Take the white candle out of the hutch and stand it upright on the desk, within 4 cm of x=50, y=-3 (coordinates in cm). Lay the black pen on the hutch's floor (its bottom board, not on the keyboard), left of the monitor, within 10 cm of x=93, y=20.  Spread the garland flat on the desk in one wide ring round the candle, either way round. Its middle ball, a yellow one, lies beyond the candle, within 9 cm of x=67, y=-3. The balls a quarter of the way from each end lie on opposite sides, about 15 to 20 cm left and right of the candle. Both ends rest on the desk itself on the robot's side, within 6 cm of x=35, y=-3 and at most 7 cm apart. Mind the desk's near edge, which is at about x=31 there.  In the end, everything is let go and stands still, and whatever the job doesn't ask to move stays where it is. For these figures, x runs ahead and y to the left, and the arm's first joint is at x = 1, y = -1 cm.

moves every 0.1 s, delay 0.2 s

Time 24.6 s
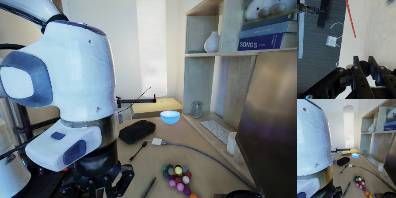C516 R476576303497600500596502529020e399429332

R482534532500503497490
R486534535500503498490
R489533536500503498490
R493534537500503498490
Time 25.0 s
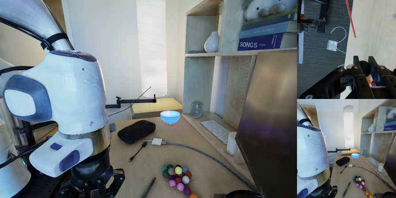C516 R471584311498600501596502527020e402430332

R497535536500503498490
R499534535501504498490
R501536533501504498490
R503536530501503499490
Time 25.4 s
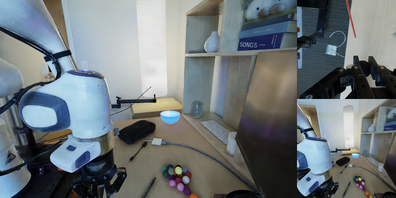C516 R470593322499600500597501526020e411433330

R505532524501503499490
R505530520
R504526514
R503523510
